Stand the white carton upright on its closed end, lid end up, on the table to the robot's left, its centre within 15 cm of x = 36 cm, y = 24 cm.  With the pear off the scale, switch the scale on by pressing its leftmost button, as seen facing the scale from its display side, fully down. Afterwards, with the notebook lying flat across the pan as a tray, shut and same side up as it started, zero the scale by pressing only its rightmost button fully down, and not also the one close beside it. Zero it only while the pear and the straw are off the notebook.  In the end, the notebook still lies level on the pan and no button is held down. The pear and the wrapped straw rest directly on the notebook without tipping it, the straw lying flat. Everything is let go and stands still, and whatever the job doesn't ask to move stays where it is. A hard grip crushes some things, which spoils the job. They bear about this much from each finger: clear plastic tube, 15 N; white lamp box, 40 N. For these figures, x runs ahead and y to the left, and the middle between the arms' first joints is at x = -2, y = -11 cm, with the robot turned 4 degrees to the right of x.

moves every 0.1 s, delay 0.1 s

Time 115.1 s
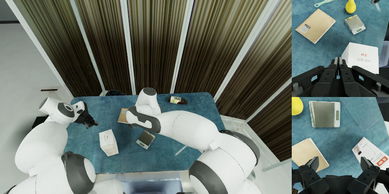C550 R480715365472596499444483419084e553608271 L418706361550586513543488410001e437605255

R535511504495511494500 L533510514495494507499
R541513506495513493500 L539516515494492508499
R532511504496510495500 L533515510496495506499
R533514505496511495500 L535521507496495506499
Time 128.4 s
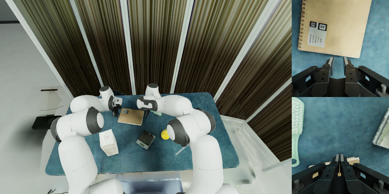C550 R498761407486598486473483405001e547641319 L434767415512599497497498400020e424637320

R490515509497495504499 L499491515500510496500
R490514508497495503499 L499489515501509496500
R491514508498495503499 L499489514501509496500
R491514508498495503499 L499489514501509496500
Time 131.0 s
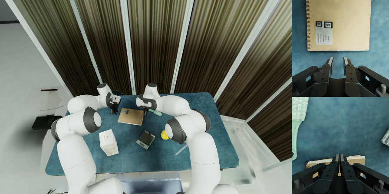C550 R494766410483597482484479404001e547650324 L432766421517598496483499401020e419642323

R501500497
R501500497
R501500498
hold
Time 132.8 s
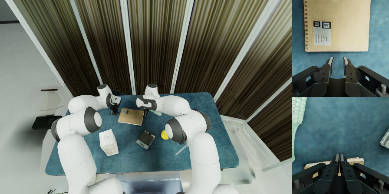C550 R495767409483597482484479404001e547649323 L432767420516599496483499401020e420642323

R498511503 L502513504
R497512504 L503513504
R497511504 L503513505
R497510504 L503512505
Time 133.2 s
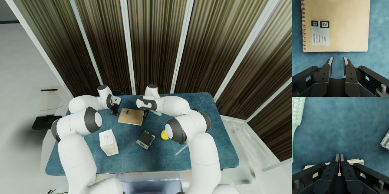C550 R496768409484597482483479404001e547649324 L432768420516599496483499401020e420642323

R497509505 L503511506
R497508505 L502510506
R497508505 L502509506
R497507505 L502509506
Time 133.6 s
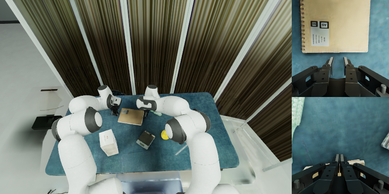C550 R496769409483597482484479404001e547649324 L433769420516599496483499401020e420642323

R497505504 L502508506
R497502505 L501506506
R497500505 L501503506
R498499504 L500500506
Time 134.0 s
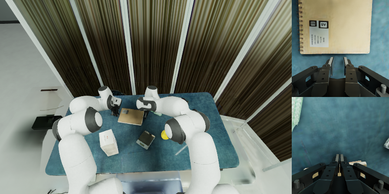C550 R495771409483597482484479404001e546651324 L433771420517598496483499401020e420644324

R499499502 L500499504
L500498502
R501499498
R501499497 L501499498
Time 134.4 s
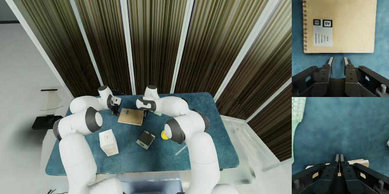C550 R495771410483597483484480403001e546652325 L433771422517598497484500401020e420645324

R501499497 L500499497
R501499497 L500500497
R501499498 L499500497
L499500498
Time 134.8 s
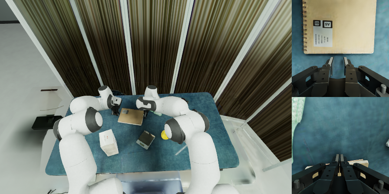C550 R495771410483597482484480403001e546652325 L433771421517598496483499401020e420645324

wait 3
R497500500 L502500499
R494502501 L505501498
R492503502 L508502497
R490504503 L509503497
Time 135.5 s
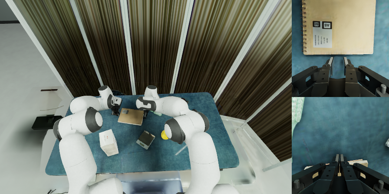C550 R494771410483597482484479403001e546652325 L434771421518598496483499401020e420645324

R489504503 L509504496
R489504504 L509504495
R487500504 L511500495
R485495505 L514497494
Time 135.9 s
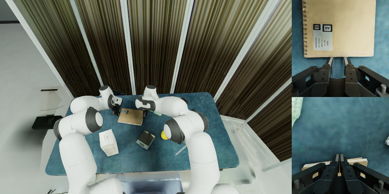C550 R493771410483597481485479403001e545652325 L435771421518598496482499402020e420645325

R484488505 L514490494
R484481505 L515483494
R486476505 L513475494
R488471503502502500499 L511468494
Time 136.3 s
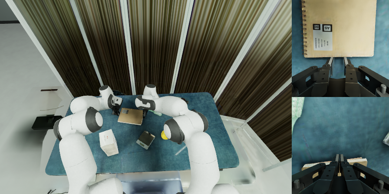C550 R493769410483597480485478404001e545652325 L435770422517598496482500402020e420644324

R489476502502502500499 L512473492
R490482500502502500499 L513480491
R490489499 L513487490
R490494498 L513493489
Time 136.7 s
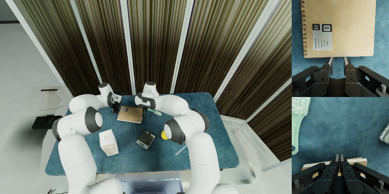C550 R493763411483597481486479403001e546650324 L434765423516599497481500402020e421642323

R490496497 L513495488499497499500
R490496497 L513495489499497499500
R490496498 L513495489
R490496498 L513494489
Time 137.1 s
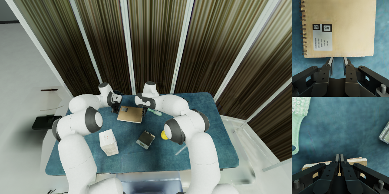C550 R492763411483597481485479403001e546650324 L434765423516599497482500402020e421641323

R490496498 L513494489
R490496498 L513494489
R490496498 L513494490
R490496498 L513495490
R490496498 L513495490
R490496498 L513495490
R488488496501500500499 L520487482499497499500
R487479493501498500499 L528480475499494499500
R493477486502495501499 L534478462499492499500
R499477480502492501499 L539477453500490499500
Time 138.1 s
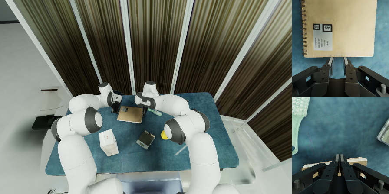C550 R493761410484597480486478404001e546649323 L435763421515599497485499401020e422639321

R500482478503491501499 L541481453500490498500
R503486473502490502499 L544485447500489497500
R504489470502489502499 L545489445500489497500
R501492472503490503499 L543491450500490497500
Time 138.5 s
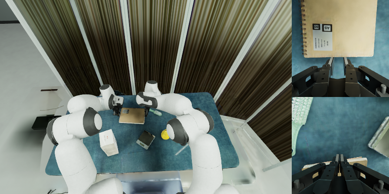C550 R498757406487597478493477403001e548643320 L440759411514599498493499400020e424631315

R501494470503490503499 L544492450501490497500
R501494469504490503499 L544492449501489497500
R498495471504491503499 L542492454501490497500
R499496470504490503499 L543492453501490498500
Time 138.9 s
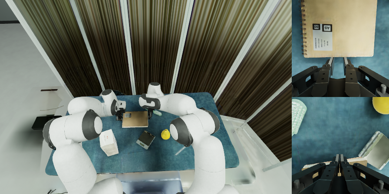C550 R505757399489597476501476403001e550637317 L446759399515599498502498400020e428624309

R499496468504490503499 L543492452502489498500
R497497471503490503499 L542492457502490498500
R497498469503490504499 L542494455502489498500
R497500468503489504499 L543495455503489499500
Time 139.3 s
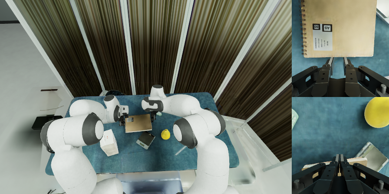C550 R511757392491597476509476403001e553632313 L452759387516599499510497401020e431619303

R495500470503490503499 L541495460503490499500
R496502468503490503499 L542497459503490499500
R495503468503490503499 L541498460503490499500
R492504470503490503499 L538498465503490499500
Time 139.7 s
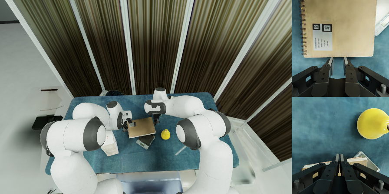C550 R517759386493597475518477404001e555629310 L459761376516599500519497402020e435616298

R492506474503491503499 L534500469504491499500
R490507478503492503499 L530501476504492499500
R490507481503493503499 L526501481504493499500
R489506483502494502499 L524500486504494499500
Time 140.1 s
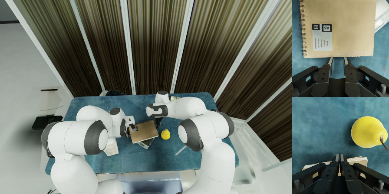C550 R521761381493597475524477406001e556627308 L464764366515599501526496404020e438614295

R488503486502495502499 L521497492504495499500
R488503489502495502499 L518497496504496499500
R489504491502496502499 L516498499504497499500
R490506492502496502499 L514499500504497499500
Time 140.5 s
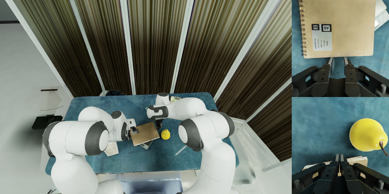C550 R522763379494597475527478406001e556627308 L465766362515599501529496404020e438614295

R492508493502497502499 L513501500504497499500
R493510493502497502499 L512503500504497499500
R493510494502497502499 L512503501504497498500
R493508494501497502499 L511503502503497498500
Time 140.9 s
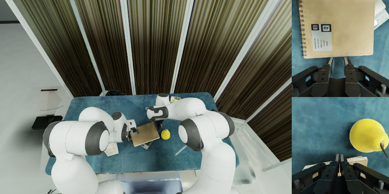C550 R522764379494597476528478407001e556627308 L465766361515599502529497404020e439614295

R493507495501497501499 L511502503503497498500
R492506495 L510502504503497499500
R492506496 L510501504503498499500
R492506496 L510501504503498499500
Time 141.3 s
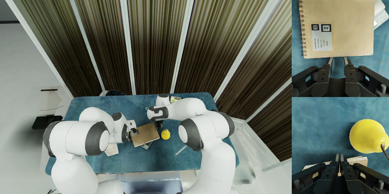C550 R522765379494597476529478407001e557627309 L465767361515599502530497405020e439614295

R492505495 L510501504503498499500
R492505495 L510501504502498499500
R492504496 L510501504502498499500
R492504496 L510501504502498499500
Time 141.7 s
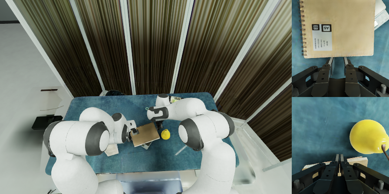C550 R522765379494597476529479407001e557627309 L466767361515599503530498405020e439614295

R492504496 L510501504502498499500
R492504496 L510501504502498499500
R492504496 L510501504502498499500
R492504496 L510501504
R500505500501498502499 L500501499501497502500
R509506505501497502499 L491500494500496505500
R512503505501497501499 L488497493499497509500
R514499506 L485492493499498511500
R514485506 L484476494498498512500
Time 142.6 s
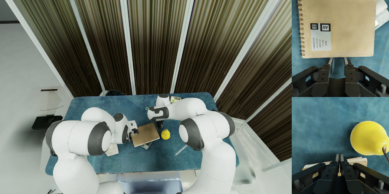C550 R523765379493597476531479407001e557627309 L466768360511599502532498405020e441614295

R514471506 L483460496498498512500
R524463507502497500499 L492461496499493509480
R534458508502496499499 L501468494501488507480
R542460508503495499499 L507480490501485504482
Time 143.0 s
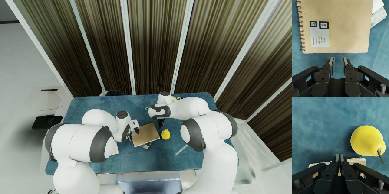C550 R525760381493597477533481408001e559625307 L466762359503600499535498406011e444612290

R549466502504494499499 L514490483500484503500
R553472495504494498499 L518494478500483503500
R553478488504493497499 L520495477500483502500
R553484476504493497499 L523493476500483502500
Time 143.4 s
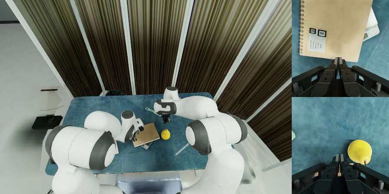C550 R536750385493598481538485409001e562621302 L473759356502600499549498413001e447610286

R552489468505493497499 L524492477501483502499
R550492465506493496499 L524491478501483502499
R547497460506493496535 L523492478501483502499
R543501456507493496535 L523493479502483502499
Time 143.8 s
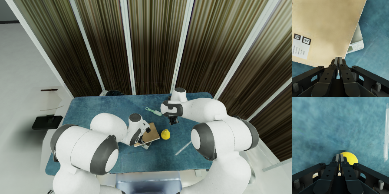C550 R548748380495599484543488411002e565616295 L485760350502600498562498422001e450610285

R540503454507493497534 L521494480502483502499
R537507452506493497522 L517498482502483502499
R534509450506493497509 L514502485502483502499
R531511451506493497500 L511506488502483502499
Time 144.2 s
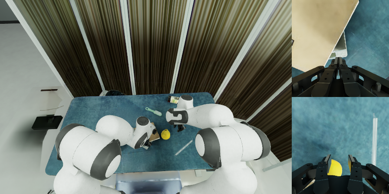C550 R558751370496599489549492413036e566612287 L495760344501600498575498433001e453610284

R527513451506494497500 L504506493501488502499
R525515452506494497500 L499506497501493501499
R522514454506494497500 L494505501501496501499
R518509464505495498500 L492505503
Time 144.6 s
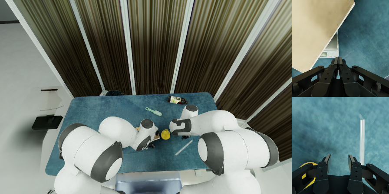C550 R564757358497600494553496416036e566610282 L500760341500600499581499442001e454610283

R515507469504496498500 L492504504
R513505475504497498500 L492504504
R512505477504497498500 L493504503
R512505479503497498500 L495503502
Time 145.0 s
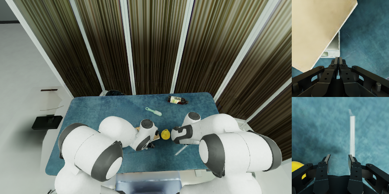C550 R566761350498600496556498417036e567609280 L498761342500600499582500443001e454610284

R511503481503497498500 L497501500
R511502484503497498500 L500500500
R511501485503498498500
R511501486502498498500
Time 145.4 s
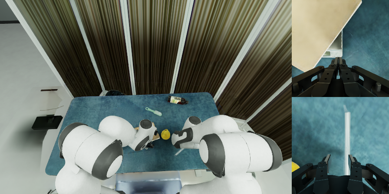C550 R567763346498600498558499418036e567609280 L497761342499600500583500444001e454611284

R511501486502498498500
R510501487502498498500
R510500489502498499500
R509499492
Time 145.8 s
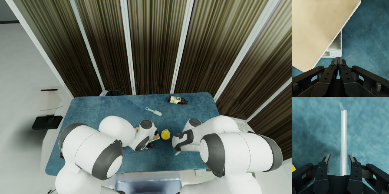C550 R567765344499600499558499419036e567609280 L498761342499600500582500443001e454611284

R509498494
R508497495
R508497495
R507497495
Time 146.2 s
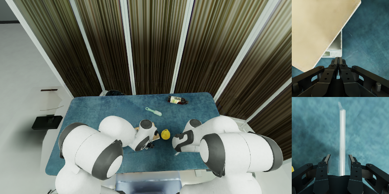C550 R568765343499600499559500419036e567609280 L498761342499600500583500444001e454611284

R507497495
R505497496
R503496497
R501497499
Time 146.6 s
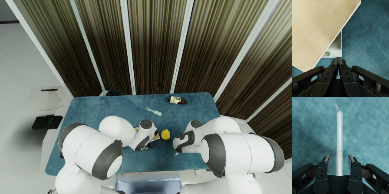C550 R570765342499600500559500419036e567609279 L498761342499600500583500444001e454611284

hold
hold
hold
hold
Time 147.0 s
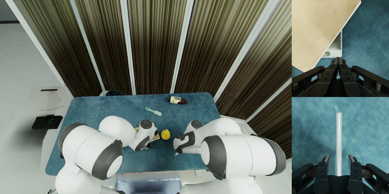C550 R570764342500600501560501420036e567609278 L498761342499600500583500443001e454611284

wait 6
R499508501 L500505500
R499513501 L500510500
R499517502 L500513500
R498517503 L501514499
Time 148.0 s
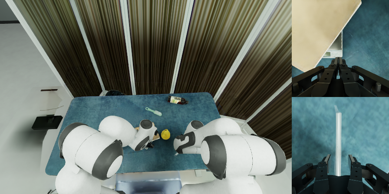C550 R570765341500600500560500420036e567609279 L497761342499600500582501443002e454611284

R497517504 L502517498
R497516505 L502519498
R497515506 L502520498
R497514507 L502521498
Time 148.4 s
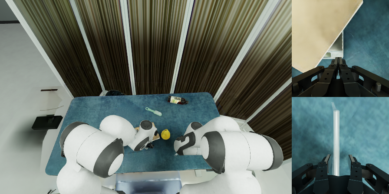C550 R571768340500600500560500420036e568610282 L497763342499600501582502443002e454611286

R496513508 L503518499
R496513509 L503515499
R495511509 L504512500
R496509510 L504509500
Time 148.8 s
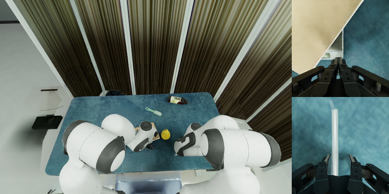C550 R571770340500600500560500420036e569611284 L497766342499600501582501443002e455612288

R496507510 L504509501
R496506510 L504509501
R496506509 L503508501
R496506509 L502507501
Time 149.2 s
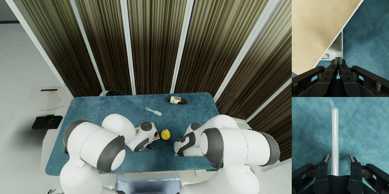C550 R571770340500600500560500420036e569611286 L497766342499600500582501443002e455613289

R497506508 L501504501
R498505506
R499503503
L499498500
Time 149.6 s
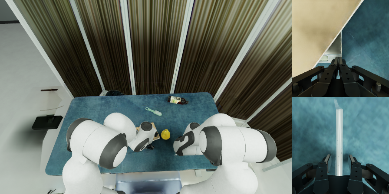C550 R570772342500600500560500420036e569612288 L498768342499600499583500444002e456614292

L499498500
R500498499 L499498499
R500498499 L499498499
R500498499 L499498499
R500498499 L499498499
R500498499 L499498499
R500498499 L499498499
R500498499 L499498499
R500498499 L499498499
R500498499 L499499500
R500498499 L498501500
R500498499 L498503500
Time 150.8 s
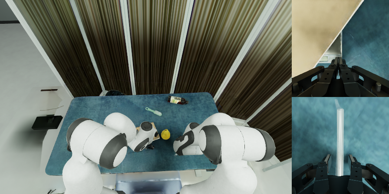C550 R570772343500600500559500420036e569613289 L498768342499600500582500443002e456614292

R500498499 L498506500
R500498499 L499508499
R500498499 L500510498
R500498498 L501510497
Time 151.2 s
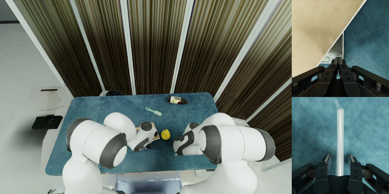C550 R570772343500600500559500420036e569613289 L497768343499600501582501443002e456614292

R500498498 L501510496
R500499497 L501509496
R500500497 L501509496
R500500497 L501509497
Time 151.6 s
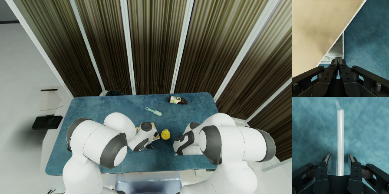C550 R570772343500600500559501420036e569613288 L497769343499600501582501443002e456614292

L501509497
L501508497
L501506498
L501506498
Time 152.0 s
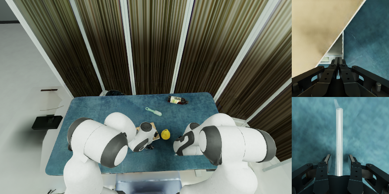C550 R570772342500600500559500420036e569613288 L497769343499600501583501444002e457615292

L501506498
L501506498
L501506498
L501506498
L501506498
L501506498
L501506498
L501506498
R500500501500500500478 L499496497
R500500501500500500478 L497487496
R500500501500500500479 L497474496
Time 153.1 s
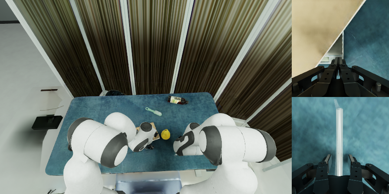C550 R570772342500600500559500420027e569613288 L497769343499600501583501444002e456614292

R500500501500500500494 L497462496
L491449498
L483441500
L477438501
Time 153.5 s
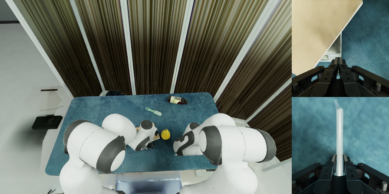C550 R570772342500600500559500420014e569613288 L498763343500600499583500445002e455612287

L469443502
L463448502
L460454502
R500496501 L456459503
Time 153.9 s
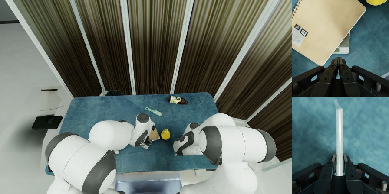C550 R570772342500600500559500420014e569612288 L492749346499600500583501444002e450607273

R500491501 L455462504
R500487500 L455464504
R500478499 L456466503
R500470498 L457467503499502498499
